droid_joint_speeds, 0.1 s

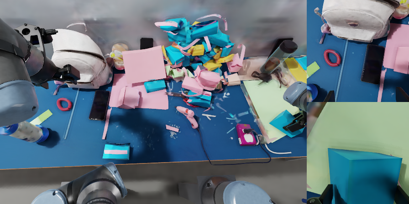R joints -127 -103 -123 -44 90 -75, 292 -669 28, 0 1 -100, 61 -79 0, 87. L joints -65 -59 -123 -74 86 15, 370 285 283, 26 4 -97, 15 -99 0, 88. Camera 69 5 743, 44 -4 -90, -4 -100 3

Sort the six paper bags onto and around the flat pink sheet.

[0.01, 0.00, 0.01, -0.01, 0.00, 0.01, 0.00, 0.00, 0.00, 0.00, 0.00, 0.00, 0.00, 0.00]
